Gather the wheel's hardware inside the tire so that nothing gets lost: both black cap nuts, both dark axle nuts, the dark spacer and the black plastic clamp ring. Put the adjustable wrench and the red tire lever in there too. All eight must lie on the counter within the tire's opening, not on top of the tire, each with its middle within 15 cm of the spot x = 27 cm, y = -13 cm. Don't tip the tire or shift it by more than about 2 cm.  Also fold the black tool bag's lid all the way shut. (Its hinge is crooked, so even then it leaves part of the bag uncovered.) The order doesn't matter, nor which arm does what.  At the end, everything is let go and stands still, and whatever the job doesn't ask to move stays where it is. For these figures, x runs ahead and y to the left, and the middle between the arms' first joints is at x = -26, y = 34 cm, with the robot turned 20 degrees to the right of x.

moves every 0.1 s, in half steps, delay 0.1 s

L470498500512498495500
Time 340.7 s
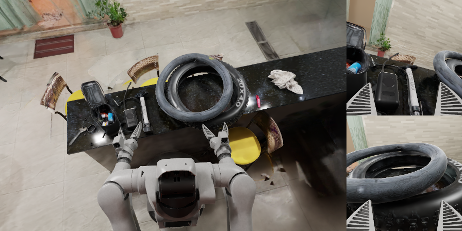C563 R559773377492539592600500508119e551727215 L436768372497535594593466515119e457729209

L440496500527494492500
L446500501520492493500e476498494
L446496501517494491500e452506495
L440492500517500489500
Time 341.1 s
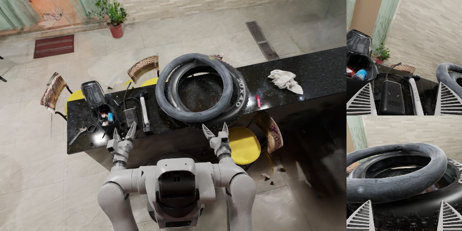C563 R559773377492539592600500508119e551727215 L425767372496521598590459513119e455730209

L432492502519498489500
L431488510517500489500e439522510
L429486514513502487500e419518511
L433486518511504489500
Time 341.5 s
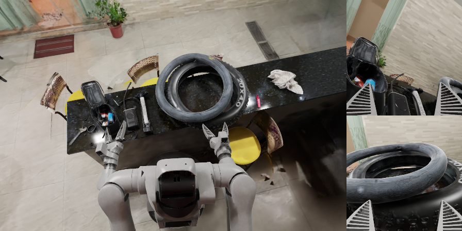C563 R559773377492539592600500508119e551727215 L411764373497510599586449508119e445734211

L436490524507506488492
L438492530505508486492
L440492532503510488500
L441494538501510490487
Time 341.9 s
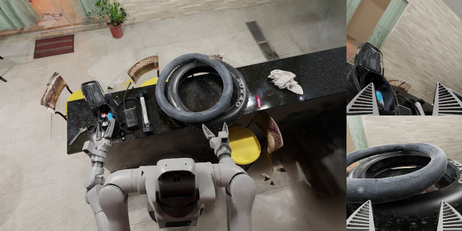C563 R559773377492539592600500508119e551727215 L397763377501507600581441503111e432738216

L441496542499510490487
L443496544499510490494
L443498546499510492488
L443498548498508494487
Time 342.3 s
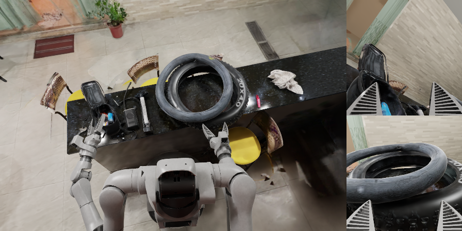C563 R559773377492539592600500508119e551727215 L385763385508507599576436499091e417742225

L443496548498508494493
L445498549496508494491
L445500551496508494491
L445500551498508496495
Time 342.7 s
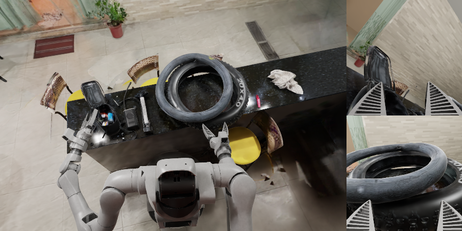C563 R559773377492539592600500508119e551727215 L374763394513509599573432497073e404742237

L445500553498506496500
L448504557498504494500
L448502557500504494500
L448504555
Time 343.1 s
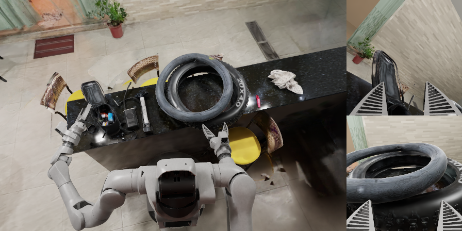C563 R559773377492539592600500508119e551727215 L363765404517509598570429495073e393740250

L444506555500504498500
L444504555
L440504554
L443510552504498500500
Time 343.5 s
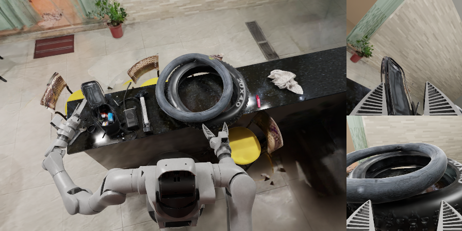C563 R559773377492539592600500508119e551727215 L354769414519510598569428494073e386737265

L441508550506496500500
L462498534
L468500528
L474518526504498502500
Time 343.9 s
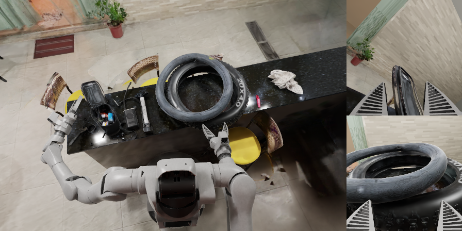C563 R559773377492539592600500508119e551727215 L347771421518508598569428493073e383735277

L468516528504496502500
L474508524
L479504521504498502500
L483504517
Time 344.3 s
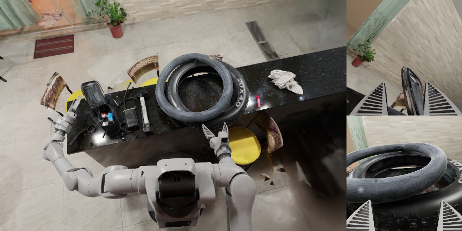C563 R559773377492539592600500508119e551727215 L342776425517507598570429493073e383733287

L487500511
L489500509
L494506508500498502500
L494506508e503504508
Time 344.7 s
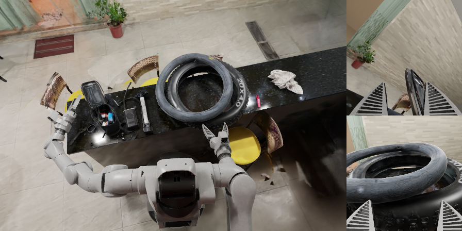C563 R559773377492539592600500508119e551727215 L340777428516506599571429493073e382731293

L498508506
L497506508
L498506506502498500500
L498502504
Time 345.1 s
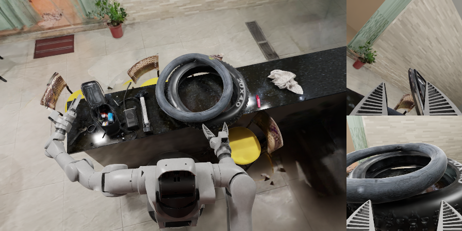C563 R559773377492539592600500508119e551727215 L339779429515506599571430493073e383731295

hold
hold
hold
L519494517
L540490535500502498500
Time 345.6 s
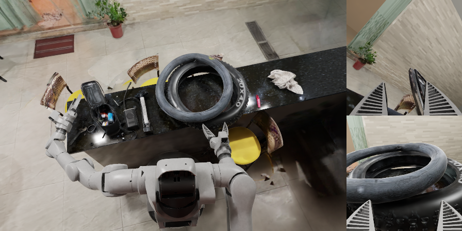C563 R559773377492539592600500508119e551727215 L340778430514505599571430494073e384733296

L558500540500508498500e512518507
L555504544500506498500
L551500545500506498500
L551502541500506500500
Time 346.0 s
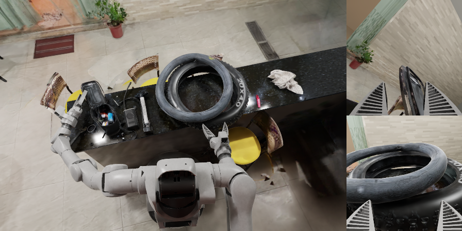C563 R559773377492539592600500508119e551727215 L350778438518505598570430491073e385736296

L533484520507510514487
L522468501512514527487
L507452486516514533493
L507448480516514535500
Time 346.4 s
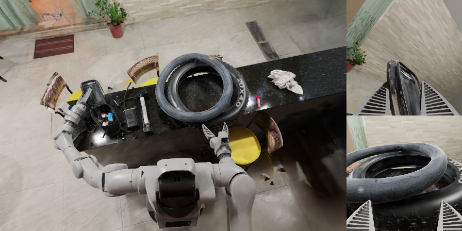C563 R559773377492539592600500508119e551727215 L356773440526502597579441480059e385735299

L512452473514516535500
L516454467512516535500
L519456457506518536500
L523460447502520536500
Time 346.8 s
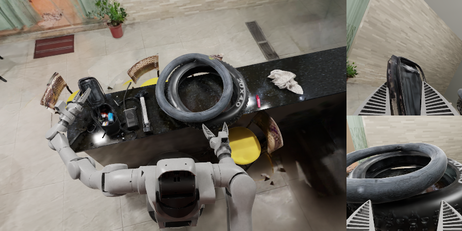C563 R559773377492539592600500508119e551727215 L359763434536501593587464467059e383731295

L524468439500518536500
L524476435500516536500
L528490432502514536500e482468429
L529498430504512536500e487468427
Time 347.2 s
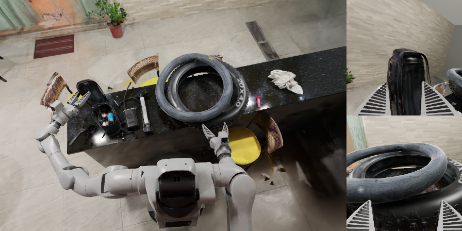C563 R559773377492539592600500508119e551727215 L364755422545508589589486457059e380727283

L529510426506510534500
L529518426506508532500
L529532428504504530500
L527540428504502530500
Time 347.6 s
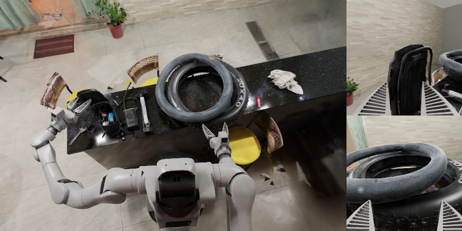C563 R559773377492539592600500508119e551727215 L368755409546514588588510453059e379724268

L523550429504498528500
L516552431502496524500e517496425
L504554434499492516506e516494433
L494556437495490510506
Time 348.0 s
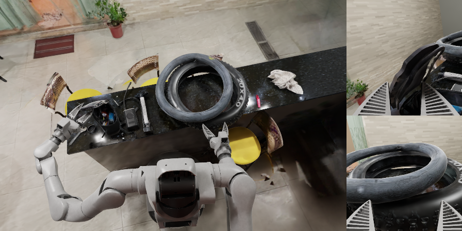C563 R559773377492539592600500508119e551727215 L370762398541518589586525456060e382725256

L484560443494486502506
L477558448492484497500
L467554456490482493500
L458550461491482489500
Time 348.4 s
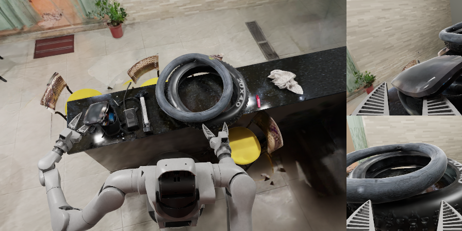C563 R559773377492539592600500508119e551727215 L365773387530522593590524465066e386725245

L458538469493484490500
L457526477495488492500
L454508469498488496500
L449494459498486498500
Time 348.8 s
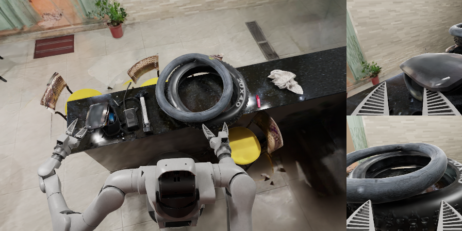C563 R559773377492539592600500508119e551727215 L358778382524524594594518472066e388725242

L454468461498486498500
L466448468498488498500
L479434479
L489428485
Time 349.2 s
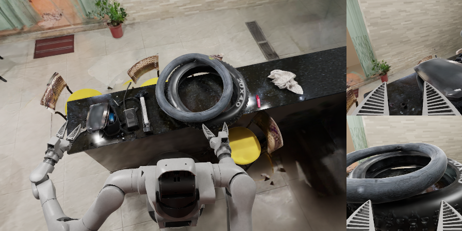C563 R559773377492539592600500508119e551727215 L348767375515523596596518481066e389720235

L498458494
L506494498
L504506500
L504504500
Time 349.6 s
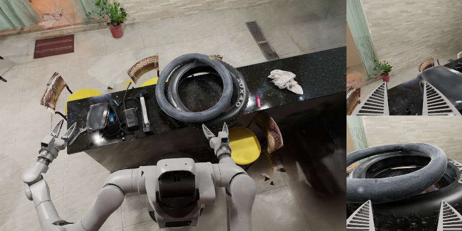C563 R559773377492539592600500508119e551727215 L348761374515524596597517480066e389715233

L504504500
L504504500
L504502500
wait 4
L490528501486506505500
L478556501471512510500
L468562500465514514500
L468556498463512512500
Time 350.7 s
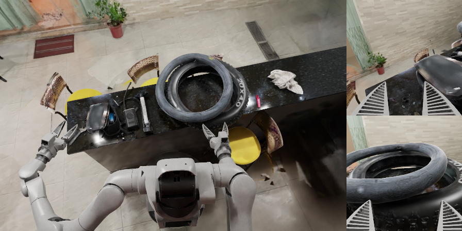C563 R559773377492539592600500508119e551727215 L346770374520540590594518471066e384711238

L470548494463510512480
L473546490461508512480
L475544486461508510484
L479542481459508507500
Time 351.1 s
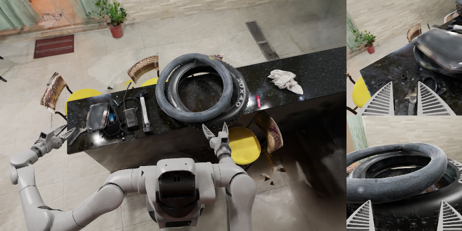C563 R559773377492539592600500508119e551727215 L341780372522563574591515460043e378701249

L485544481466506506500
L491546485472506502500
L493544486478506501500
L492528494486504501500
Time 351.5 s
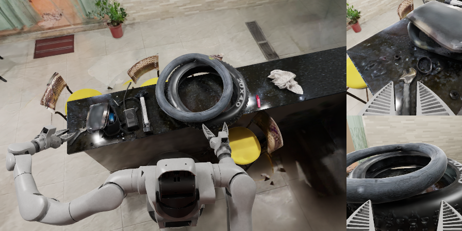C563 R559773377492539592600500508119e551727215 L340789368525577559588507454040e375695260

L496520500490504499500
L498518502492504499500
L497510508494504500500
L500508506
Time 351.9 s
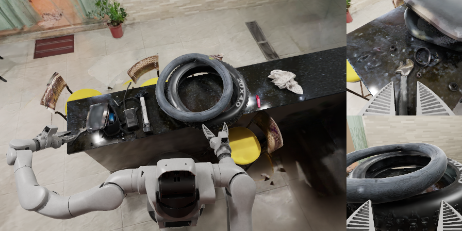C563 R559773377492539592600500508119e551727215 L340794367526581553587503452040e374694267

L498506506498502500500
L498508504496502500500
L498504506
L500504506498502502500
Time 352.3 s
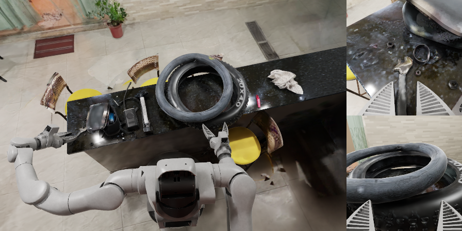C563 R559773377492539592600500508119e551727215 L340796368528582549587501450040e374693272

L498506502
L496500504
L496498504
L496498504
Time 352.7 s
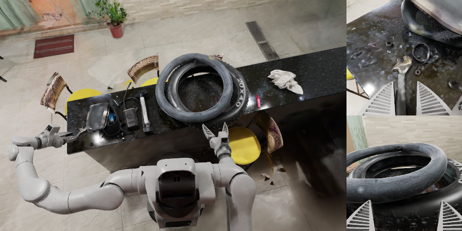C563 R559773377492539592600500508119e551727215 L340797368528583548586500449040e374693273

L496498504
L496496504
L498498502
hold
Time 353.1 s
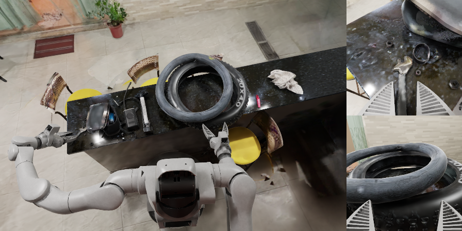C563 R559773377492539592600500508119e551727215 L340797368528583549586501450040e374693273

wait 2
L500504502e501500512
L500508504e501504514
L500512502
L498506506
L498506506498500500500
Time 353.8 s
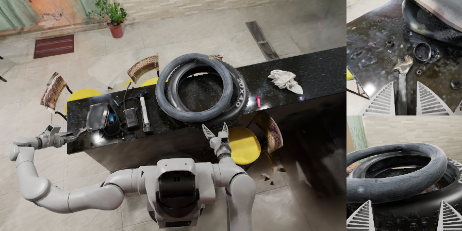C563 R559773377492539592600500508119e551727215 L340799369528583549586501450040e374693275

L498508506
L499506508500498500500e500516500
L498504506e499520490
L501502508
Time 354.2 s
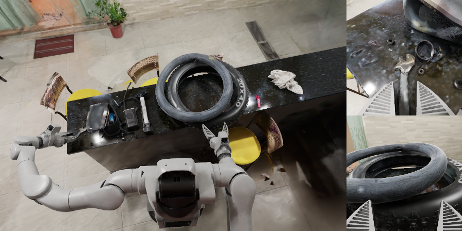C563 R559773377492539592600500508119e551727215 L339801369527583548587501450040e374694276

L501506508
L500510504
L498504506
L498504506e500514496
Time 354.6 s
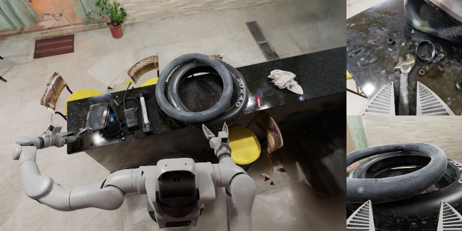C563 R559773377492539592600500508119e551727215 L340802370528583548587500450040e374696276

L500508506e498518496
L501504510502496498500
L502502506
L500508500498498500492
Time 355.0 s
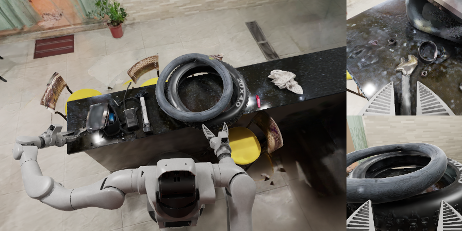C563 R559773377492539592600500508119e551727215 L340803371527583549587501451040e374698276

L500508500498500500492
L502506502
Le500516494
L500502502e501518492
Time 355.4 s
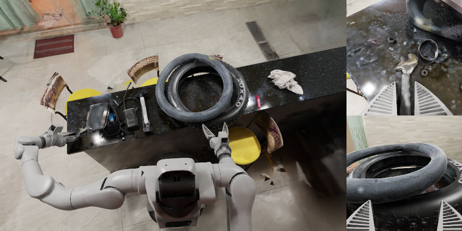C563 R559773377492539592600500508119e551727215 L339805371526584548587501451031e374699277

L504500504
L504502500
L502506496
L502508496
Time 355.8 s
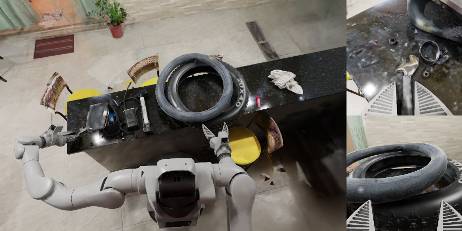C563 R559773377492539592600500508119e551727215 L340804372527583549587501451031e374701276

L500506496
L500504496
L500506496
L500506496e500514496
L500506496e500514496
